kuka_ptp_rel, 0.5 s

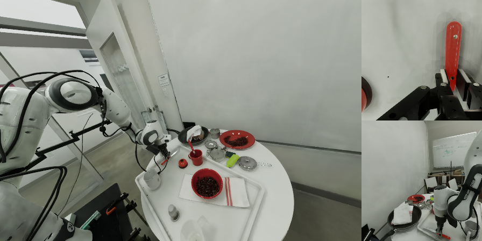R joints 19 41 -1 -118 3 160 13, 547 173 32, 1 1 -100, -6 100 1, 13. Camera 304 -470 592, 55 74 -38, 71 -66 -25

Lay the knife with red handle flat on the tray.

GRIP(0.1)
